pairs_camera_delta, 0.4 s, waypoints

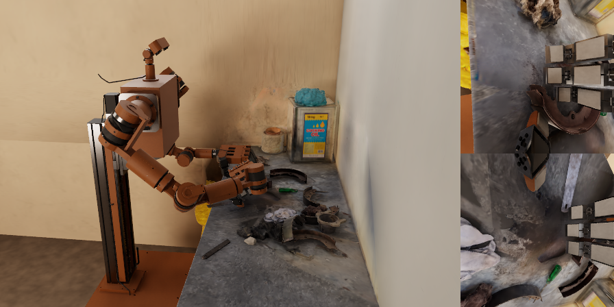R 64 210 1862, 28 94 19, -62 33 -71, 73, tips -132 -44 138, -176 -127 127, -152 -157 130, -126 -181 117. L 50 136 2101, -4 89 45, 81 -23 54, 26, tips -133 62 127, -139 110 124, -95 117 120, -72 142 110. Camera 871, 0 -94 -34

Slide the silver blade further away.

R: position x=+9 y=-1 z=+4 rotation rx=+0.2 ry=+1.4 rz=+0.4 grip=-1 thumb thumb_x=+0 thumb_y=+0 thumb_z=+0 index index_x=+0 index_y=+0 index_z=-1 middle middle_x=+0 middle_y=+0 middle_z=+0 ring ring_x=-1 ring_y=-1 ring_z=+0 | L: grip=-1 index index_x=+0 index_y=+0 index_z=+0 middle middle_x=+0 middle_y=+0 middle_z=+0 ring ring_x=-1 ring_y=+1 ring_z=+0
